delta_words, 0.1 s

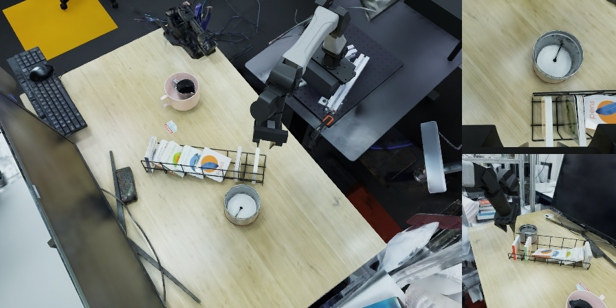R 105 1073 576, -13 86 -50, -99 -6 14, 35. Camera 1245, 0 89 45, 100 0 0

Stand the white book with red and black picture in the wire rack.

R right 6 up 20 away 10 tipnear 2 tipleft 1 close 1
